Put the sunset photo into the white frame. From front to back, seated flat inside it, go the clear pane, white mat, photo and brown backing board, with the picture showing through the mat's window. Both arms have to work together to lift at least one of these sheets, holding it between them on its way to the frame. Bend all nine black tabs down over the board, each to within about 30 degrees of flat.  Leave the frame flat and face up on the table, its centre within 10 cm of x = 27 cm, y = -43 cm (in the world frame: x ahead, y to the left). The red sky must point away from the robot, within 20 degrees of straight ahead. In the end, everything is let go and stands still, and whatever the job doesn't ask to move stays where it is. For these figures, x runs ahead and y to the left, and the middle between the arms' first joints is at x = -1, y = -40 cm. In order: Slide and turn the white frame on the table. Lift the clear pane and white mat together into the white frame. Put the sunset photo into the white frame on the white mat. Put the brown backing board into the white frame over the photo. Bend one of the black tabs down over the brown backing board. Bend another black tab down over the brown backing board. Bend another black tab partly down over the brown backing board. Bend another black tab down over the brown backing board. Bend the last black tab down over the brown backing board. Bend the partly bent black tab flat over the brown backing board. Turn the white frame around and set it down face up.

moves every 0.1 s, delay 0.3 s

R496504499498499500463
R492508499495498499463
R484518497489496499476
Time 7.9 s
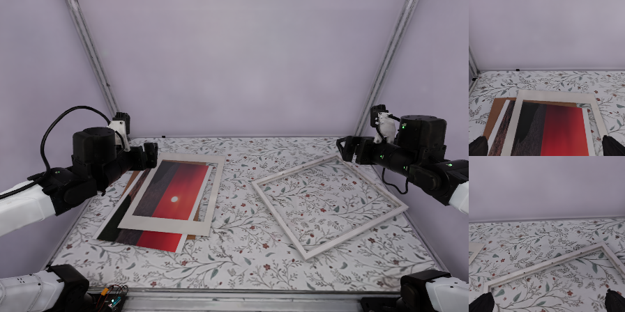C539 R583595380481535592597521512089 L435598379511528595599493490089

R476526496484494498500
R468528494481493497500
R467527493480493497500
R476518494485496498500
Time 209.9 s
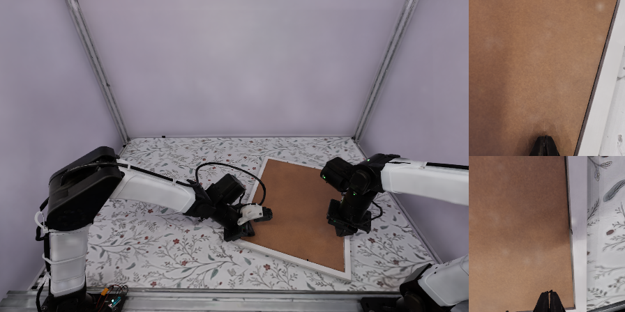C539 R576647340495600499586504450000 L510657345562578499499500400000

R502505512516489530500 L490512496498500506500
R495502510516490523500 L490512497498500506500
R494500512519490521500 L490512496498500506500
R494499513519491519500 L490512496498500506500
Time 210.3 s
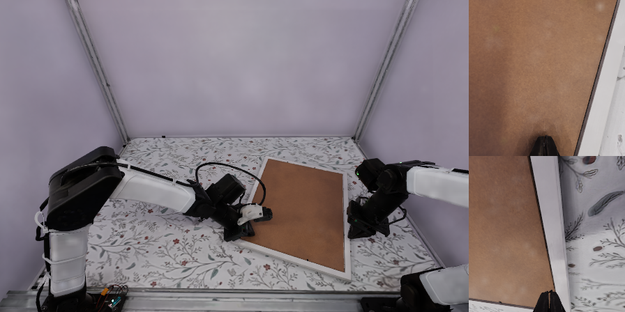C539 R584650340471596500582525449000 L510657345562578499499500400000

R498501512519494519500 L490512496498500506500
R496499511516495515500 L490512496498500506500
R493499510515494513500 L490512496498500506500
R491499510514493511500 L490512497498500506500
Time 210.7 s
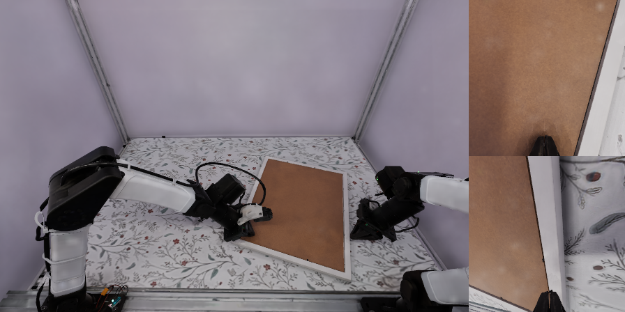C539 R585651341458591508579540455000 L510657345562578499499500400000

R494501509513495511500 L490512497498500506500
R495502508511496511500 L490512496498500506500
R494503507509496509500 L490512496498500506500
R492504506508496508500 L490512496498500506500
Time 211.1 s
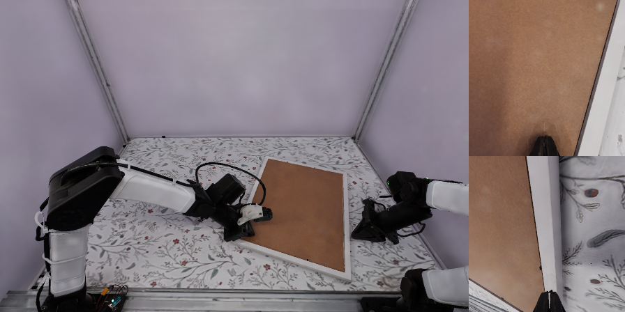C539 R587652342451586515576551460000 L510657345562578499499500400000

R491502505508496507500 L490512496498500506500
R491500505507497506500 L490512496498500506500
R491499505506498506500 L490512496498500506500
R491498504506498506500 L490512496498500506500
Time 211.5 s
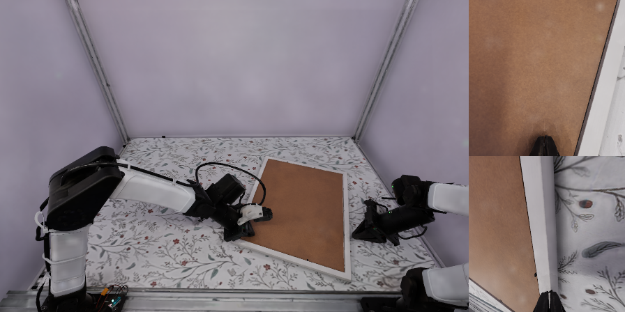C539 R588654343448584517575554462000 L510657345562578499499500400000

R492498504506498506500 L490512497498500506500
R492498503505498506500 L490513496498500506500
R493498503505498505500 L490512497498500506500
R494497503504499504500 L490512496498500506500
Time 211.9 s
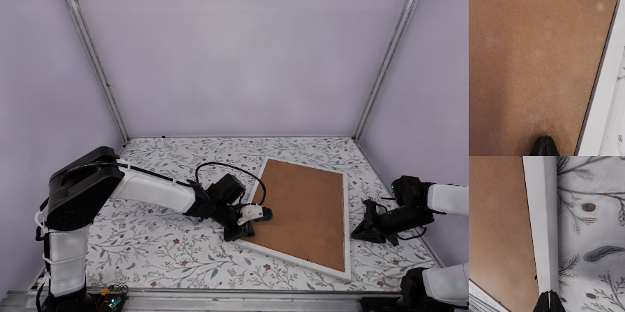C539 R588654343448583517575555463000 L510657345562578499499500400000

R497498502503499502500 L490512496498500506500
R499498502 L490512496498500506500
L490512497498500506500
L490512496498500506500
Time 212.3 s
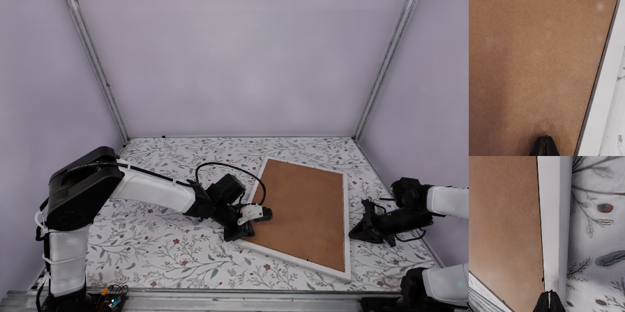C539 R586654344443580520573560466000 L510657345562578499499500400000

L490512496498500506500
L490512496498500506500
R501503502 L490512497498500506500
R501506504 L490512496498500506500
R501510503 L490512496498500506500
R501513501 L490512496498500506500
R500515497 L490512497498500506500
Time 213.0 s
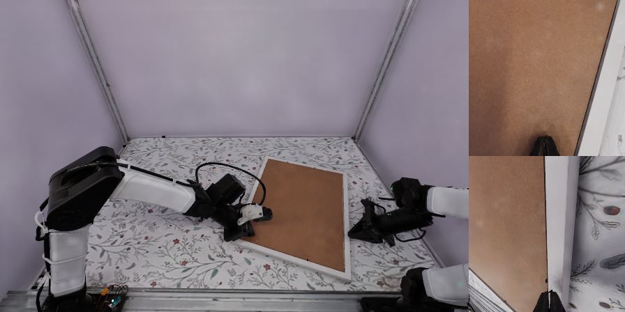C539 R585654344443580521573560467000 L510657345562578499499500400000

R500515496 L490512497498500506500
R499513497 L490512496498500506500
R499513496497501499500 L490512496498500506500
R498514495496501498500 L490512496498500506500
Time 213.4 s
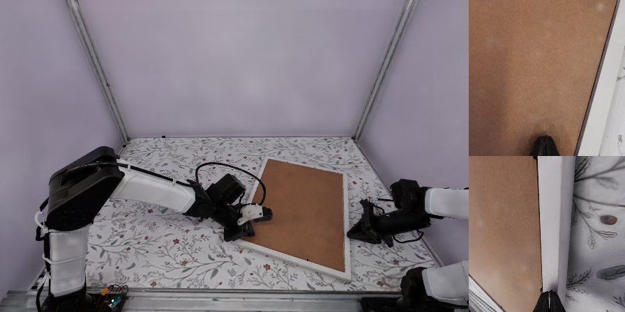C539 R585656345443579522573561468000 L510657345562578499499500400000

R498515495495501497500 L490512496498500506500
R496515495495501497500 L490512496498500506500
R495515495495501497500 L490512496498500506500
R496515494494501497500 L490512496498500506500
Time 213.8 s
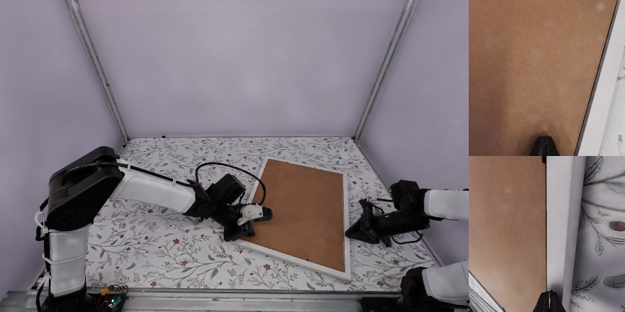C539 R584656346441577524571564470000 L510657345562578499499500400000

R497515493494502496500 L490512496498500506500
R496515493494501496500 L490513496498500506500
R496515493493501496500 L490513496498500506500
R498515493493502496500 L490513496498500506500
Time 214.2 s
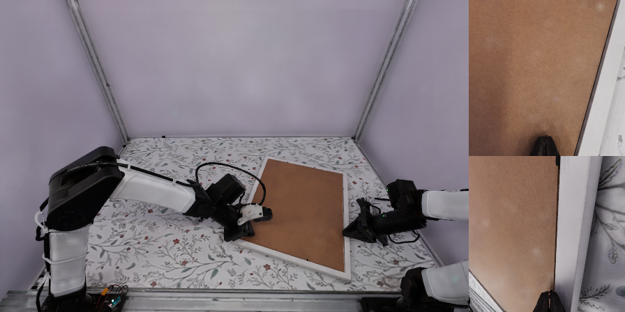C539 R583656347440577524571564471000 L510657345562578499499500400000

R499515493493503496500 L490513496498500506500
R499513494493503496500 L490512497498500506500
R498513494494503495500 L490513496498500506500
R498513494494502495500 L490513496498500506500
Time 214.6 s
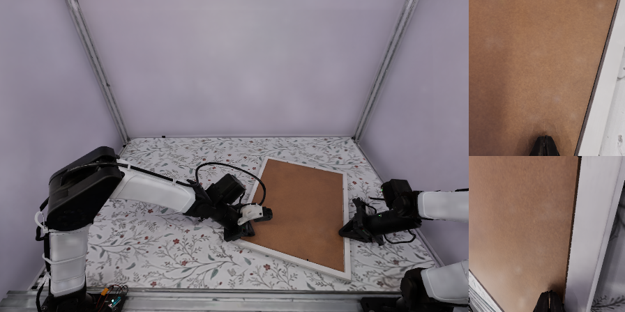C539 R580656347440576524571565472000 L510657345562578499499500400000

R499512495494503495500 L490513496498500506500
R500510495494503495500 L490512496498500506500
R500508496494503495500 L490513496498500506500
R500504497494503495500 L490512496498500506500
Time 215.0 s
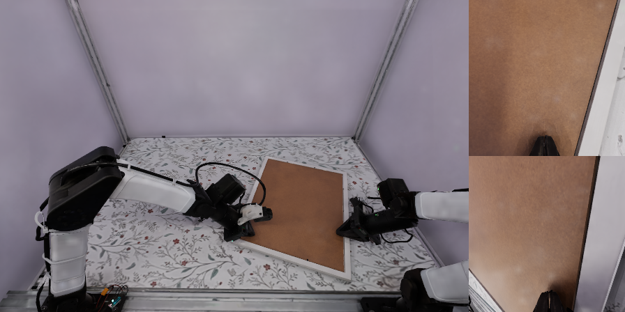C539 R578656348440576524571565472000 L510657345562578499499500400000

R501499499494503495500 L490513496498500506500
R503493500495503495500 L490513496498500506500
R504486502496503496500 L490513496498500506500
R504480503497502496500 L490512496498500506500
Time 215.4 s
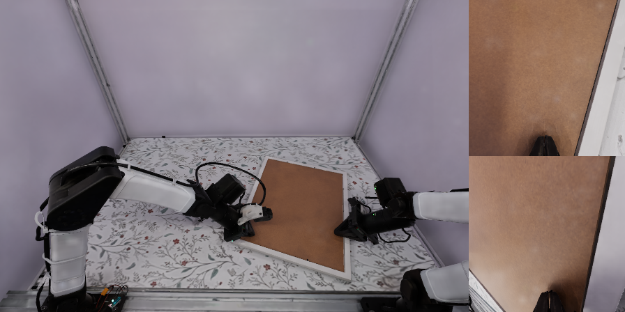C539 R577656348440577523571564471000 L510657345562578499499500400000

R504478502498502497500 L490512496498500506500
R508483505497502497500 L490513496498500506500
R512488509496502497500 L490513496498500506500
R521492520496502496500 L490512496498500506500
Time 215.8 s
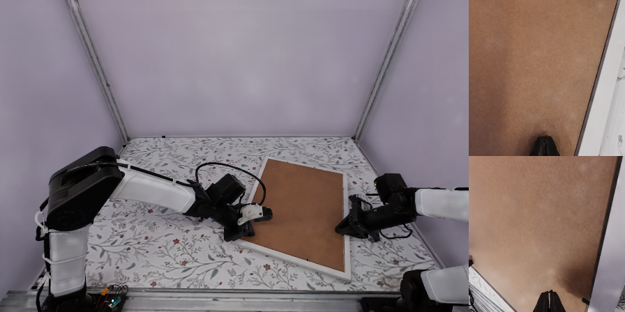C539 R577652348441578522572563470000 L510657345562578499499500400000

R528494529497501496500 L490512496498500506500
R525496526497499497500 L490513496498500506500
R523502524498498497500 L490513496498500506500
R520505520498497498500 L490512496498500506500
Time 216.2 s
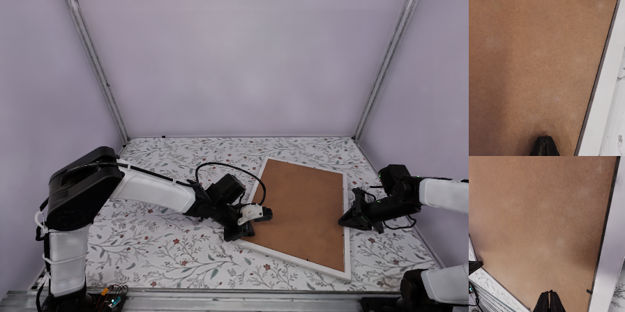C539 R580648352442578522571562467000 L510657345562578499499500400000

R518508518498498498500 L490513496498500506500
R516507517 L490512496498500506500
R511504512 L490513496498500506500
R509505510 L490513496498500506500
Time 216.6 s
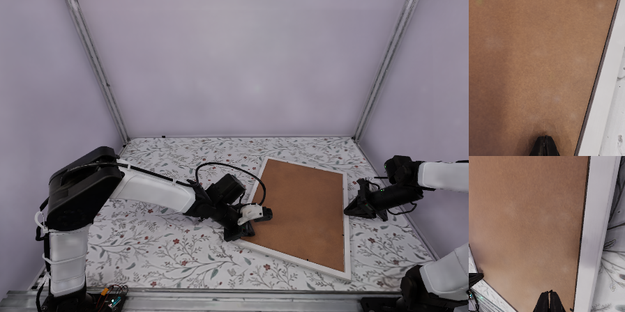C539 R588648361443579521572561467000 L510657345562578499499500400000

R508506508 L490513496498500506500
R508508509 L490512496498500506500
R508507509 L490513496498500506500
R507506510 L490513496498500506500
